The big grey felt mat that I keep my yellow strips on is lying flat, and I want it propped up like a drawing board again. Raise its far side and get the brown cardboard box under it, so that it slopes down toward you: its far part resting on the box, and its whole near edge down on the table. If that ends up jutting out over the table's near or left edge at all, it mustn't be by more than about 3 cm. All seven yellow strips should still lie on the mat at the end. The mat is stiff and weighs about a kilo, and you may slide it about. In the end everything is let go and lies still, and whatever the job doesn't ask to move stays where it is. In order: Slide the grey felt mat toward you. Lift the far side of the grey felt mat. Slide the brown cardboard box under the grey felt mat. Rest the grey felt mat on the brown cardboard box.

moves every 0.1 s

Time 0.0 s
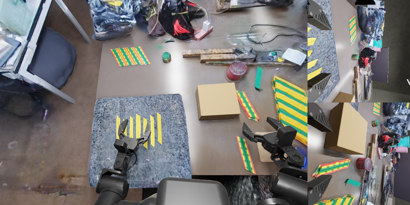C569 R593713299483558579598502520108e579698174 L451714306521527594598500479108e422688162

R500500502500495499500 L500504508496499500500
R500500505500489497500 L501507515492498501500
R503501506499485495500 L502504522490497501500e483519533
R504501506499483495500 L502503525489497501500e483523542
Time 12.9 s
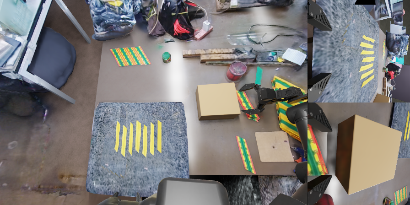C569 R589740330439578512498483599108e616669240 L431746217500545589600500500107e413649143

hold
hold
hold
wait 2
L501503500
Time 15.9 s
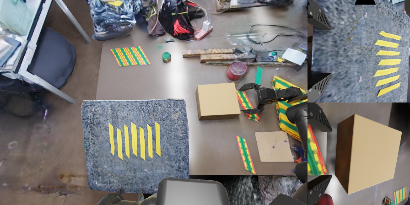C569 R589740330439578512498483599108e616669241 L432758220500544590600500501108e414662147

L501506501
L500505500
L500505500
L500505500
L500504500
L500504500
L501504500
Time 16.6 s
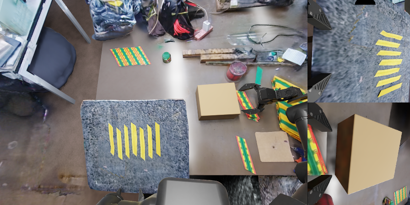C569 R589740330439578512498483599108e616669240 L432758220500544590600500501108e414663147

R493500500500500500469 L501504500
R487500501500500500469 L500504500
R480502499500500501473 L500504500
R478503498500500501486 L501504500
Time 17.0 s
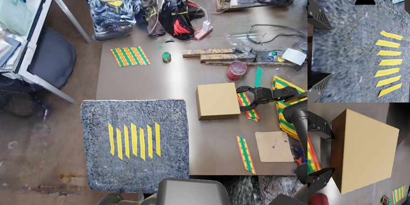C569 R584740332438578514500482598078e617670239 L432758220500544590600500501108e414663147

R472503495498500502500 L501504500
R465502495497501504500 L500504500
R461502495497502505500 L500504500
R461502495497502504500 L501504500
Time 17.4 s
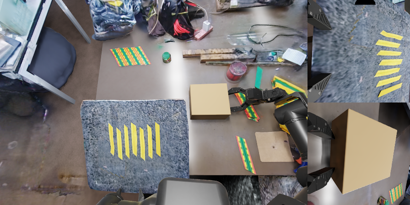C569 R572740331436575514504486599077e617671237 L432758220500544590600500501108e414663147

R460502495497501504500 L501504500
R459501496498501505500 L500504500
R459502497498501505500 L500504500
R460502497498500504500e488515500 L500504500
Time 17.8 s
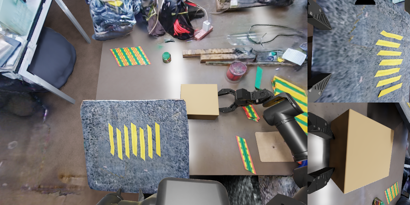C569 R558740331432572513507489599077e615674237 L432758220500544590600500501108e414663147

R459501498498499504500e485516504 L501504500
R458500500498499505500 L501504500
R460500502498497505500 L500504500
R461500504498495504500 L500504500
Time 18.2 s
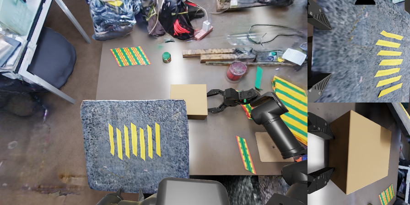C569 R543741331428569509505492600077e608679240 L432758220500544590600500501108e414663147

R461500506498494504500 L500504500
R461499507498494504500 L500504500
R461499506498494504500 L500504500
R461499506498493504500 L500504500
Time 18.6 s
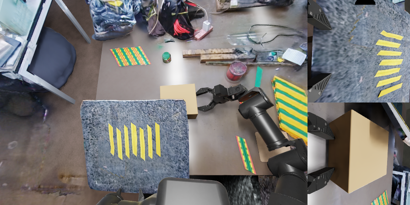C569 R529741333424565501498495600077e599681248 L432758220500544590600500501108e414663147

R461499505497493504500 L500504500
R461499504497493504500 L500504500
R461499503498494504500 L500504500
R461500502498494503500 L500504500
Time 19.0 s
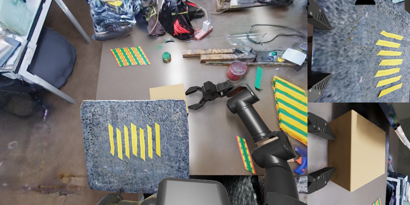C569 R515741335421561492489499599077e586680257 L432758220500544590600500501108e414663147

R461500500497493503500 L500504500
R461499500497493503500 L500504500
R461499500497494503500 L500504500
R462499499497494503500 L500504500
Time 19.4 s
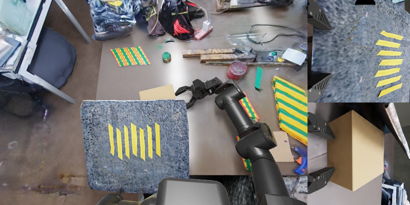C569 R501742335419557483480502598077e570677265 L432758220500544590600500501108e414663147

R475499499498496502500 L500504500
R478498499 L500504500
R480500498499498501500 L500504500
R477500495499497501500 L500504500
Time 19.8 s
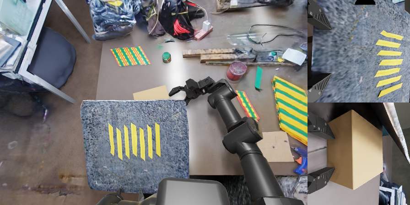C569 R492741334419555480478503598077e558671269 L432758220500544590600500501108e414663147

R483500496499497501500 L500504500
R487500498 L500504500
R487501498 L501504500
R487500497 L500504500
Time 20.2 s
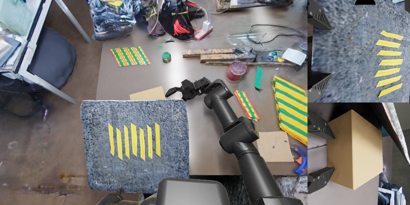C569 R488741333419555479477503597077e556671269 L432758220500544590600500501108e414663147

R489500497 L500504500
R490501498 L500503500
R489501497 L500503500
R489501496 L501504500
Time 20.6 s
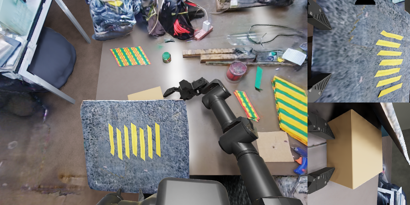C569 R485741333419555479477503597077e555671269 L432758220500544590600500501108e414663147

R491501496 L501504500
R493501496 L500504500
R495501497 L500504500
R496501498 L500504500
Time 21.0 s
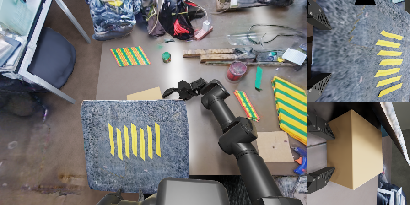C569 R484741332419555479477503597077e555671269 L432758220500544590600500501108e415663147

R496501498 L500504500
R496501498 L500504501
R497501499 L501504501
L501504500
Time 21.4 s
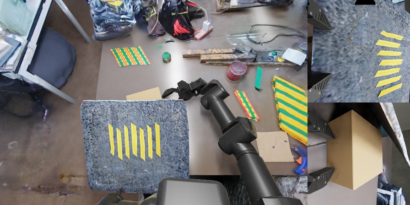C569 R483742332419555479477503597077e555672269 L432758220500544590600500501108e414662147

L500504500
L500503501
R512500499500501500531 L501501499
R525499498500503500531 L502499498
R539501497500504500525 L503498498
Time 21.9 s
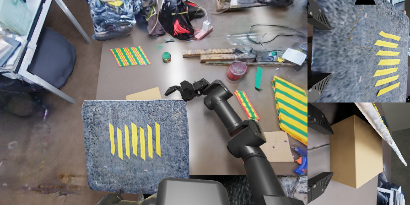C569 R488741331419555480479503598102e565677265 L432757220499544590600500501108e414662146

R540501497500504500511 L504498497
R538499498500504500500 L504497497
R539499498500504499500 L505495496
R540500497500504499500 L505495487501501500500
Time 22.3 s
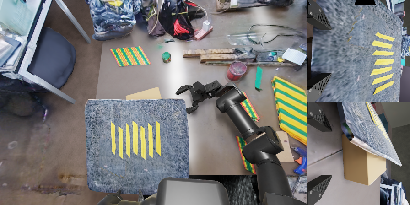C569 R503740330418555484483504599108e580681259 L433755218499544590600500501108e415661146

R539499496501505500500 L505494478503502500500
R538499492501505500500 L501503473505502500500e511523505
R537499487501504500500 L501511473507502500500e516541513
R535499483501504499500 L501521486507501500500
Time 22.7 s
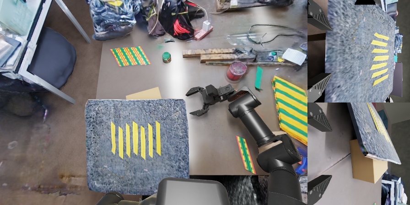C569 R516739326417555490489502599108e594682250 L433756209502535593600500498108e420669148

R533499481501504499500 L501525497507500500500
R531499477501504500500 L501514509505501500500
R530499475502504500500 L501503512504501500500
R530500474502503499500 L500493516505500500500
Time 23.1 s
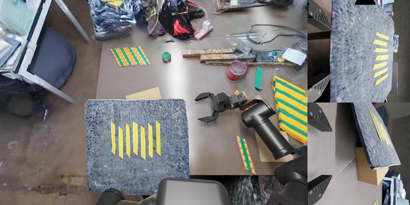C569 R527738317416555496494500600108e607682238 L433760212502529596600500497108e424681154

R529499474501503499500 L500489519505500500500
R528498475501503499500 L501486523506500500500
R529499474502503499500 L501481529509500499500
R529499474502504500500 L500480531510499499500e491502505
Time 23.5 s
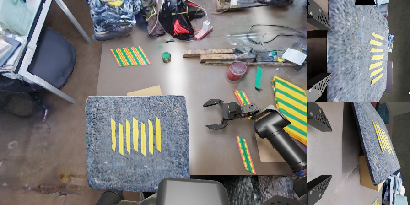C569 R537737308416554501499497600108e617677226 L434756219503523597600500497108e423680154

R529499473501504499500 L499481530509500500500e490502506
R528497473501503499500 L500480530510500499500
R527493474501503499500e521476472 L500480528510500499500
R525486476500504497500 L500482524509501499500
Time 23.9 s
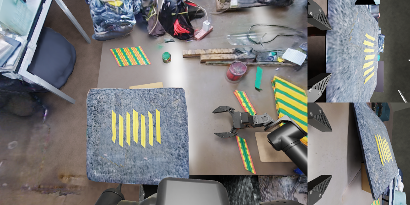C569 R547734298416555506504495600108e626667216 L434750229503513599600500497108e421681156

R521479477500504497500 L501484522508502500500
R517479481501502497500 L501488519507501500500
R515479482500502496500 L501489522506501499500
R513473483499503496500 L502489525505502499500e486503510
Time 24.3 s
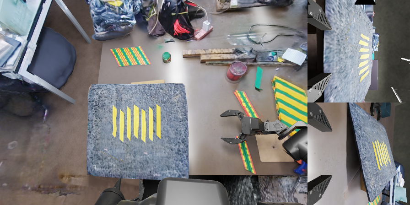C569 R553724291419557511510494599108e634650211 L434746236505506600600500495108e419683158

R509482488499501496500 L502491519504502500500e487502508
R505497493499499497500 L503494521503502500500
R502501498 L503497524501502499500
R502500500 L503497529501503499500
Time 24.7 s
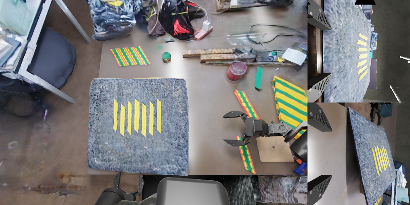C569 R554721289420559511510495599108e636640212 L434745244507504600600500493108e413683161

L504497529501503499500
L504493508499502500500
L503489488498501500500
L500482479495498500500
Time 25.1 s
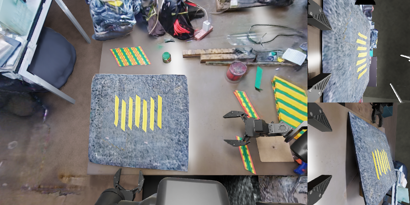C569 R554721289420559511509495599108e636639212 L435742246509507599600500491108e409678160

L497480483494496500500
L499478487495496500500
L499483490495497500500
L499486492496498500500
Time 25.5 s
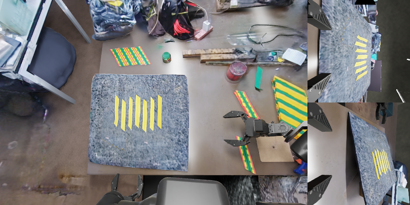C569 R554721289420559511509495599108e636639212 L434735241504514599600500496108e407666153

L498488494497498500500
L498491496498498500500e503484491
L499492496498498500500e503487492
L498493496498498501500
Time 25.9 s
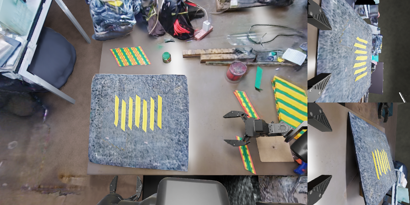C569 R555721289420559511509495599108e636639212 L434732239501518598600500499108e407660150

L499493497498498501500
L499494497
L499494497499499500500
L499496498
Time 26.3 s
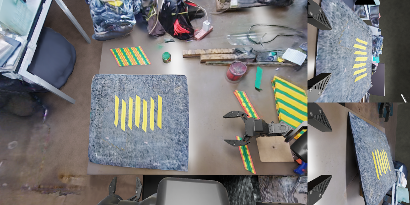C569 R555721289420559511509495599108e636639212 L434730238500520598600500500108e407657149

hold
hold
hold
hold
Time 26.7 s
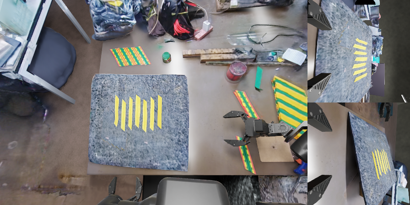C569 R555721289420559511509495599108e636639212 L433729238500520598600500500108e407656148

hold
hold
hold
hold
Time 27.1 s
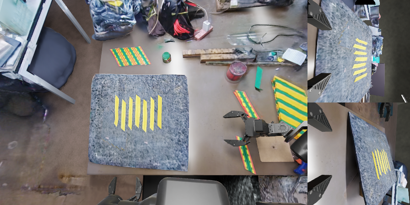C569 R555721289420559511509495599108e636639212 L433729238500520598600500500108e407656148

hold
hold
hold
hold
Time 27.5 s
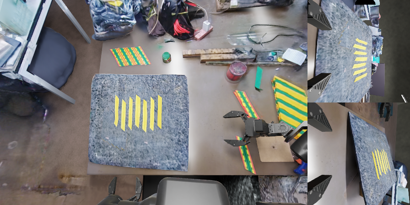C569 R555721289420559511509495599108e636639212 L433729238500520598600500500108e407656148

done
